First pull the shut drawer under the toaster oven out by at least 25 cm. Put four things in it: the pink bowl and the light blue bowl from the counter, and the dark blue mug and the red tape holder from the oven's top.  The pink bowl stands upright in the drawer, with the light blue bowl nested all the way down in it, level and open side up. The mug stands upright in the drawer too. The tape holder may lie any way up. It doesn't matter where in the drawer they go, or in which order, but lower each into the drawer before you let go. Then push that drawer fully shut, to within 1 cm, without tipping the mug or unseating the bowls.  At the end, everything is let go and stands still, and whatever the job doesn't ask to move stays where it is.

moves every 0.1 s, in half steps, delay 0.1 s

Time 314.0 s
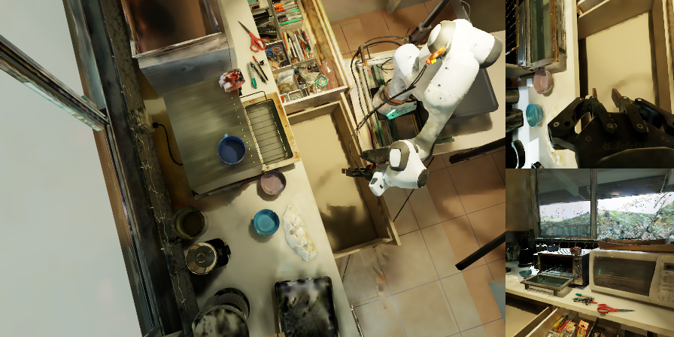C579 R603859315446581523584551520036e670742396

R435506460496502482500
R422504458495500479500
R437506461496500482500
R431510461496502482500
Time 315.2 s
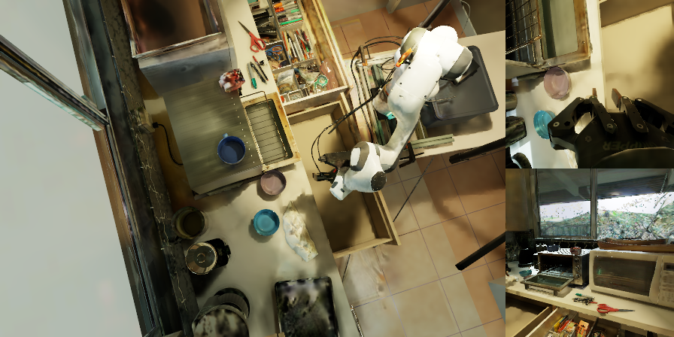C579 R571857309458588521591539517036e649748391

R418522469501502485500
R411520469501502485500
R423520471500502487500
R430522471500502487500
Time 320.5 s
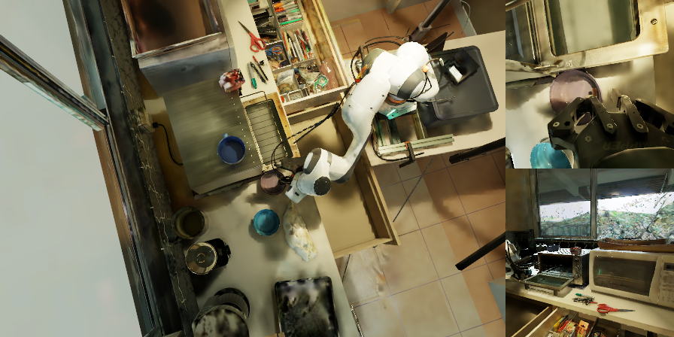C579 R540876308472593523595525517036e622766383

R487508483496500505464
R487508483496500505464
R488510485497500503469
R491510488497500501479
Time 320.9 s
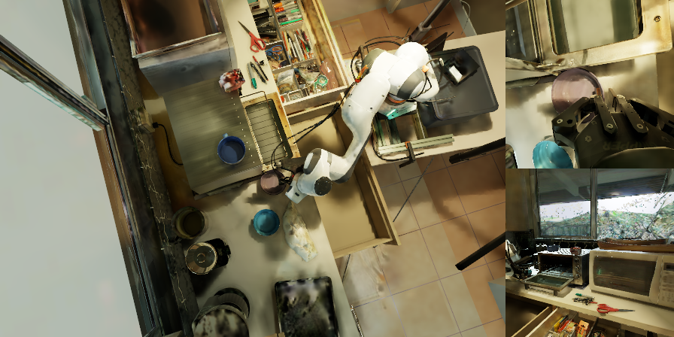C579 R539875308470593522595526517021e622766383

R494506492499500502490
R496504494
R496506499
R498504499
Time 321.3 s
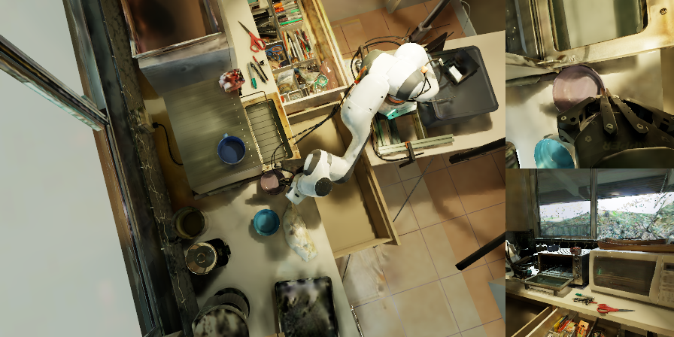C579 R538876306469592522594528517004e621767383

R499504502
R501504503
R503504503
R503504503
R507498492
R510490478
R514480467
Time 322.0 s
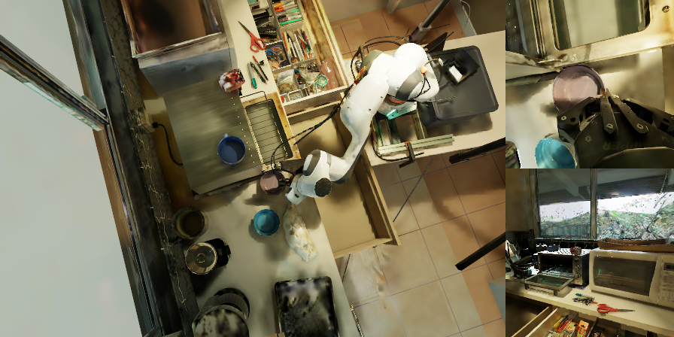C579 R538876305469593521594528516004e621768382

R517468457
R518452460
R516438465
R512444477
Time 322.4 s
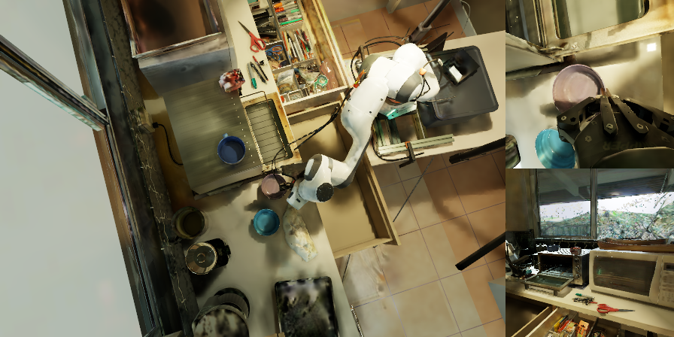C579 R539874300468592521594528517004e621769380

R510458489
R511470498
R512478502
R512478502
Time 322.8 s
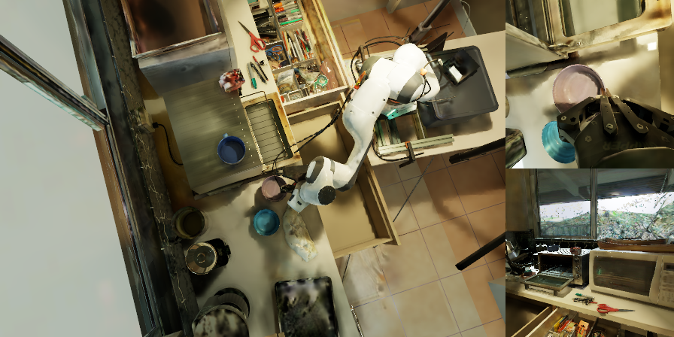C579 R539871298468592521594529517003e622769379

R513478500
R510478501
R508480501
R505486504
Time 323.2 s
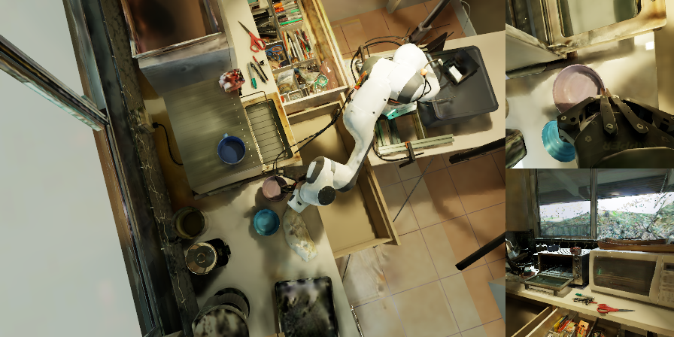C579 R540869298469593522595528515003e622769379

R502492505
R500498506
R500502506
R500504506
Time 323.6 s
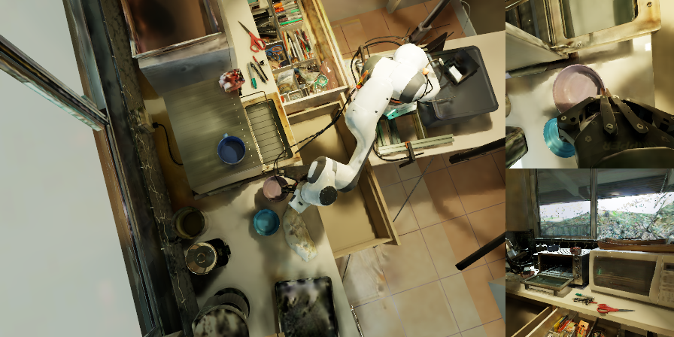C579 R540867297469593522595528516003e623768379

R501504504
R501504504
hold
hold
